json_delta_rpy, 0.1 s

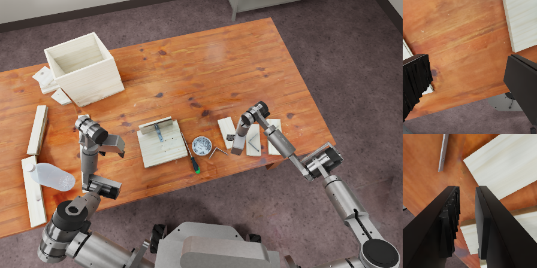R 464 -87 66, 0 0 -100, 98 -18 0, 15. L 343 449 157, -1 0 -100, 1 -100 0, 72. Camera 52 52 1172, 38 3 -92, 10 -100 1

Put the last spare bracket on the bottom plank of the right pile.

{"right": {"position": {"x": -6.7, "y": 7.5, "z": -9.2}, "rotation": {"roll": -0.1, "pitch": -0.1, "yaw": -6.4}, "grip": 0.18}}
